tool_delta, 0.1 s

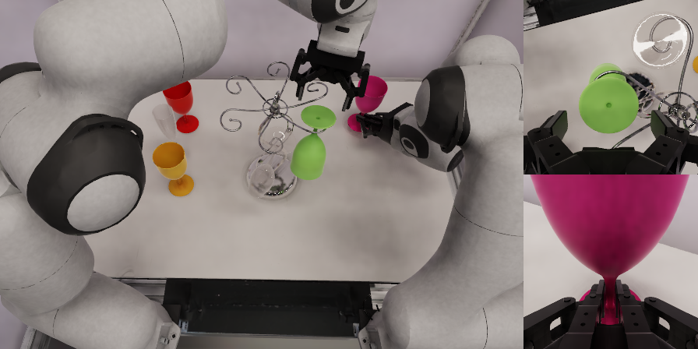R 314 893 719, -50 43 76, 83 0 55, 9. L 121 562 496, -9 98 -16, -96 -4 28, 85. Camera 947, 0 87 50, 100 1 0

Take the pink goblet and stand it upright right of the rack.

R497500501500500500491 L500500504501500500501
